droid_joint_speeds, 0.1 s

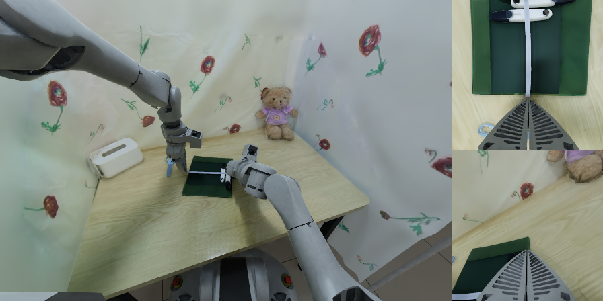R joints -70 4 -18 -108 40 -44 -38, 479 -10 18, 79 17 -59, -7 -92 -37, 0. L joints -39 18 150 -73 -58 18 -44, 445 201 20, 5 0 -100, -99 9 -5, 0. Base. Camera -112 24 578, 78 -1 -63, -1 -100 -1

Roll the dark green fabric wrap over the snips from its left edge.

[0.00, 0.00, 0.00, 0.00, 0.00, 0.00, 0.00, 1.00, 0.00, -0.04, -0.03, -0.01, -0.03, 0.05, 0.01, 1.00, 0.000, 0.000, 0.00]
